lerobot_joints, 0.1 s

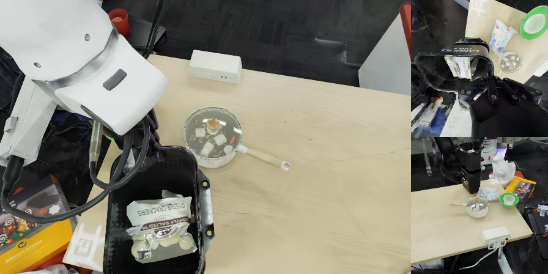R joints -31 13 -1 -96 10 119 -68, 588 -331 380, 23 3 -97, -49 86 -9, 3. Camera 728 -449 765, -20 41 -89, 90 43 0
{"j1.pos": -31.0, "j2.pos": 13.3, "j3.pos": -1.3, "j4.pos": -95.9, "j5.pos": 10.3, "j6.pos": 118.5, "j7.pos": -67.9, "grip.pos": 4}

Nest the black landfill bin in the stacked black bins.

{"j1.pos": -30.8, "j2.pos": 12.2, "j3.pos": -1.3, "j4.pos": -99.4, "j5.pos": 10.1, "j6.pos": 121.9, "j7.pos": -68.2, "grip.pos": 0}
